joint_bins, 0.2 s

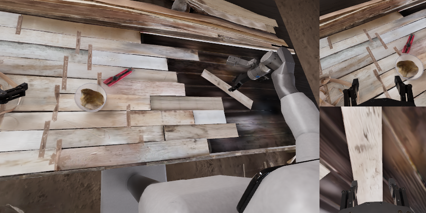R joints 59 49 -59 -51 -16 33 78, 506 -467 36, 6 -5 -100, 82 -57 8, 61. L joints 23 43 -57 -119 -14 60 -70, 361 439 247, 76 -29 -58, -36 -93 0, 72. Camera 145 195 701, 31 -30 -90, -8 -95 29

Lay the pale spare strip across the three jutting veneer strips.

137 128 112 136 143 125 129 254 128 128 128 128 128 128 128 255
